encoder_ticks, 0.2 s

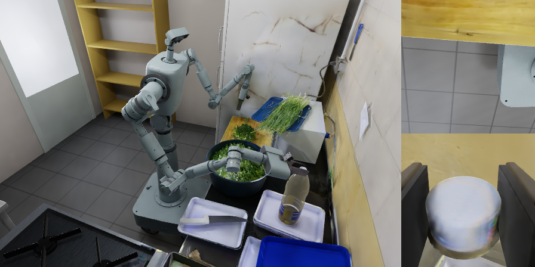R joints 142 -71 -76 -87 38 66 -25, 767 -440 353, 93 20 -31, 21 -98 0, 30. L joints -129 -90 100 -114 -13 150 -19, 428 411 175, -18 -1 -98, -1 -100 1, 88. Base. Head -17 49. Camera 526 -1263 1045, -19 80 -56, 97 23 0
3668,1235,1181,1058,2481,2794,1762,30,586,1023,3189,754,1896,3751,1831,88,0,0,2048,1852,2601

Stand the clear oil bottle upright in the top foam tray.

3668,1235,1181,1058,2481,2794,1762,60,586,1023,3189,754,1896,3751,1831,88,0,0,2048,1853,2601
